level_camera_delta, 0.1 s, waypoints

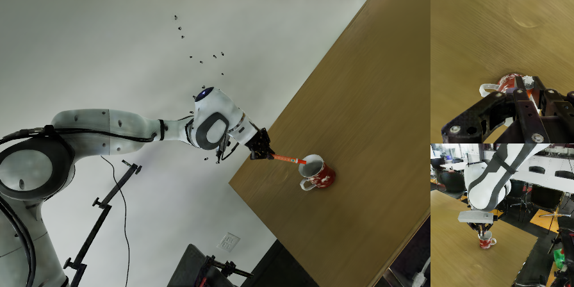R -237 506 571, -6 100 3, 47 0 88, 16. Camera 710, -46 44 77, 69 72 0

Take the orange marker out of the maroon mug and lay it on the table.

R495505490500500500484
